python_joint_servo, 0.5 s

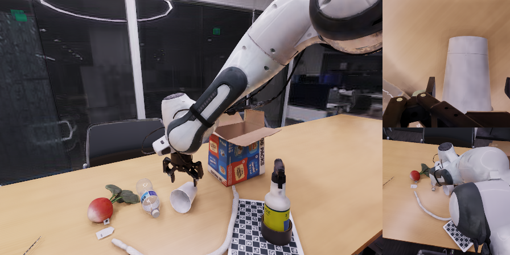R joints 11 37 11 -101 -23 139 -101, 639 218 87, 12 -12 -99, -68 -73 1, 88. Camera 56 434 501, 88 -38 -29, -40 -92 -2
arm.servo_j([0.186, 0.646, 0.199, -1.766, -0.403, 2.430, -1.767])
arm.gripper.move(0.088)

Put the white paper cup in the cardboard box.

arm.servo_j([0.189, 0.701, 0.180, -1.756, -0.422, 2.472, -1.748])
